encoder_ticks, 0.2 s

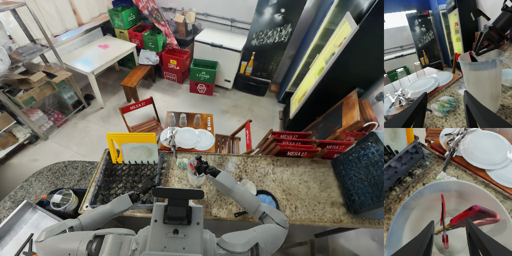R joints -30 -50 53 114 -64 -40 -17, 564 -81 260, 58 47 -66, 62 -78 -1, 38. L joints -1 68 -45 -115 31 -31 -10, 446 179 281, 72 -68 9, -66 -72 -22, 44. Camera -52 -39 1439, 64 1 -77, 5 -100 3
1711,1475,2655,3342,1314,1589,1851,38,2034,2824,1532,734,2395,1698,1936,44

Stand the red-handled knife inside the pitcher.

1714,1420,2611,3423,1255,1552,1825,40,2034,2824,1532,734,2395,1698,1936,46
